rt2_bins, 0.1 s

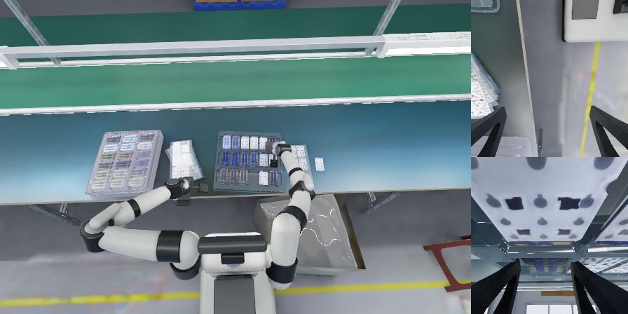R 634 -238 23, 58 -5 -82, 8 100 0, 52. L 300 215 153, -1 -2 -100, -100 1 1, 89. Camera -114 -9 1264, 48 -1 -87, -3 -100 -1

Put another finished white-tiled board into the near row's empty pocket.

0 128 127 130 127 128 128 91 128 128 128 128 128 128 3
